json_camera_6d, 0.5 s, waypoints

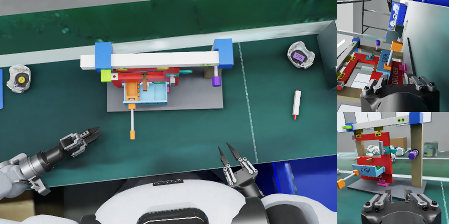R 162 104 1134, -45 -81 37, 89 -43 13, 26. L -215 59 1197, 86 -50 12, 9 38 92, 37. Camera 1273, 0 -17 -99
{"right": {"position": [0.162, 0.104, 1.134], "rotation": [-0.055, -0.390, -0.919, 0.893, -0.432, 0.130], "gripper": 0.026}, "left": {"position": [-0.215, 0.059, 1.197], "rotation": [0.503, 0.778, -0.375, 0.090, 0.385, 0.919], "gripper": 0.037}}

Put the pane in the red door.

{"right": {"position": [0.162, 0.104, 1.135], "rotation": [-0.056, -0.390, -0.919, 0.893, -0.432, 0.129], "gripper": 0.027}, "left": {"position": [-0.279, 0.053, 1.203], "rotation": [0.791, 0.314, -0.526, 0.308, 0.538, 0.785], "gripper": 0.037}}
